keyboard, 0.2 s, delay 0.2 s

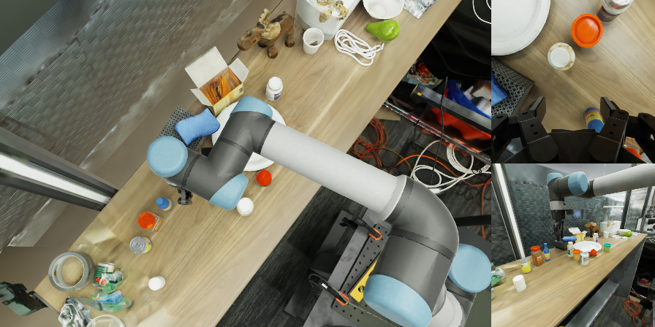R -147 1016 172, 0 100 0, 6 0 -100, 67. Camera 1146, 0 98 21, 100 0 0

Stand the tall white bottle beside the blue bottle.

> d6 f1 w1 e1
